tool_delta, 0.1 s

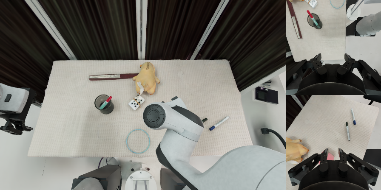R 147 708 165, 34 92 22, 45 5 -89, 38. L -395 545 122, 0 100 -4, -5 -4 -100, 85. Camera 848, 1 93 36, 100 -2 0

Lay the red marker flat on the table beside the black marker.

R473470488496496499501 L500500500
